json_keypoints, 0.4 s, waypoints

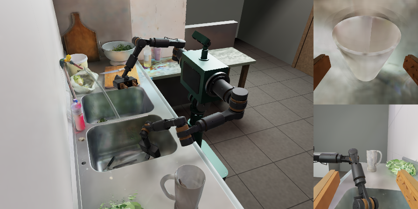R 502 -5 542, -15 96 25, 99 15 0, 51. L 424 175 61, -27 -16 -95, 52 -85 0, 67. Camera 787 1241 1271, -28 -77 -57, -94 34 0
{"right": {"points": [519.8, -119.8, 512.7, 467.1, -10.2, 542.3, 537.7, 0.5, 542.4]}, "left": {"points": [456.3, 193.7, 175.2, 447.0, 137.6, 60.9, 401.5, 211.7, 61.3]}}

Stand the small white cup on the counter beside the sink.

{"right": {"points": [519.8, -119.7, 512.5, 466.6, -10.2, 542.2, 538.1, 0.7, 542.3]}, "left": {"points": [449.5, 190.1, 151.5, 440.8, 133.6, 37.2, 395.1, 208.6, 37.4]}}
